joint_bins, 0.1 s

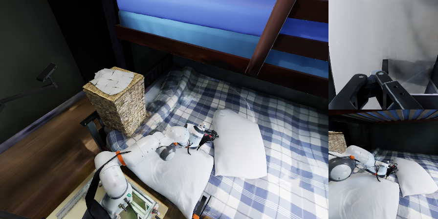R joints -20 79 -2 -49 -99 152 29, 813 -372 56, 49 -71 -50, -29 41 -86, 56. Camera -107 -417 1258, 58 38 -72, 56 -83 0

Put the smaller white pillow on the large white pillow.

128 129 128 130 128 129 128 159
